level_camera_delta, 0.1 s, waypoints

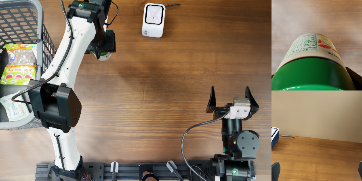R 297 704 219, 7 -1 100, 98 -17 -7, 101. L -128 745 387, -2 99 11, 100 1 1, 68. Camera 904, -1 95 30, 100 1 0

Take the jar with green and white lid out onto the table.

R500500500 L513552498494501499494
